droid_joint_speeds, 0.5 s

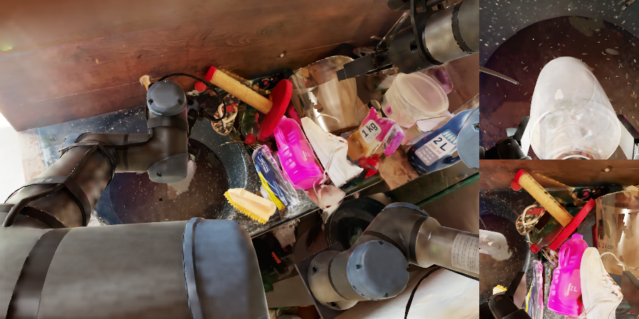R joints -73 -53 -113 -76 83 14, 368 -362 411, 48 1 -88, 1 -100 -1, 88. L joints -108 -112 -112 -36 86 33, 503 -29 36, 12 -13 -98, -79 -61 -2, 76. Camera 101 120 794, 36 -36 -86, -42 -89 20

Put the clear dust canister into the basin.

[0.00, 0.00, 0.00, 0.00, 0.00, 0.00, 0.00, 0.00, -0.03, -0.01, 0.04, 0.00, 0.00, 0.54]
